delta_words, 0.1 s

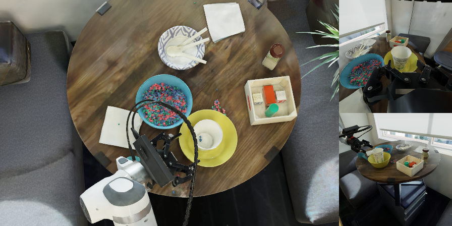R 59 1135 197, 75 41 52, 56 2 -83, 88. Camera 1255, 0 97 25, 100 0 0

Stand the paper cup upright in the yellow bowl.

R down 1 near 1 tipnear 2
